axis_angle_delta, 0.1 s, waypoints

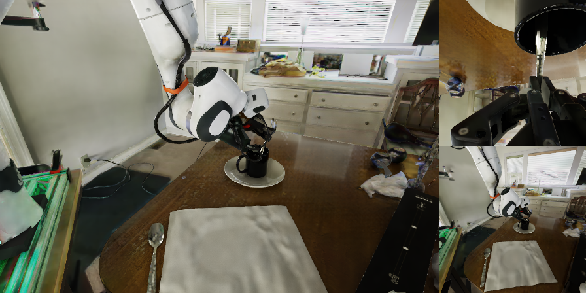R 722 68 152, 71 18 -68, -25 97 0, 10. Camera 288 -525 473, 35 82 -45, 92 -39 0

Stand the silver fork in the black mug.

position: -0.2 0.0 -1.2; rotation: -0.82 0.29 0.49 0.2; gripper: 0.0
